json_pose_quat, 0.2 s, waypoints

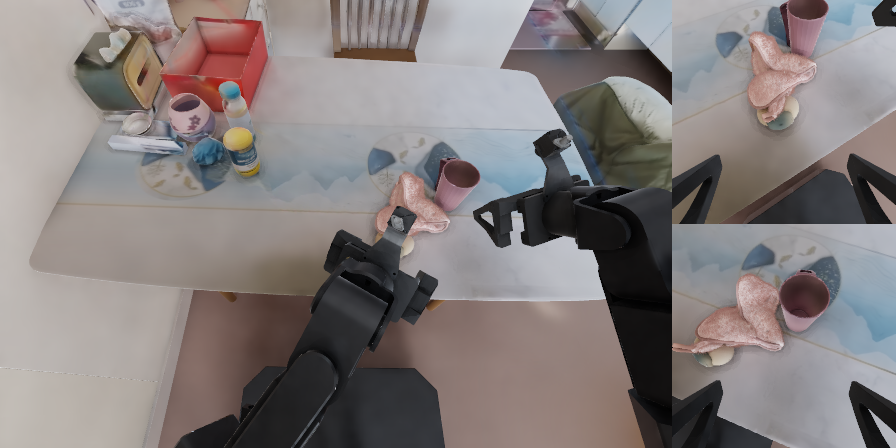R 483 -249 178, 61 22 -77, 34 -94 0, 99. L 401 -55 151, 64 -37 -67, -50 -86 0, 99. Base. Camera 218 24 573, 50 0 -86, 1 -100 1
{"right": {"position": [0.483, -0.249, 0.178], "rotation": [0.057, -0.925, -0.163, -0.338], "gripper": 0.099}, "left": {"position": [0.401, -0.055, 0.151], "rotation": [0.105, 0.881, -0.239, 0.394], "gripper": 0.099}, "base": [0.000, 0.000, 0.000]}

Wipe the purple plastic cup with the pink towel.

{"right": {"position": [0.484, -0.249, 0.179], "rotation": [0.057, -0.925, -0.162, -0.338]}, "left": {"rotation": [0.104, 0.881, -0.239, 0.395]}, "base": [0.009, -0.002, 0.000]}
